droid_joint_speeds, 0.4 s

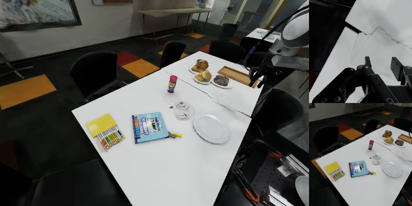R joints -16 2 -19 -142 -2 143 15, 272 378 192, 0 -4 -100, -64 76 -4, 39. Camera -480 310 518, 46 54 -71, 81 -59 7

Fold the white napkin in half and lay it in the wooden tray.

[-0.05, 0.24, 0.00, 0.02, 0.22, 0.22, 0.11, 0.55]
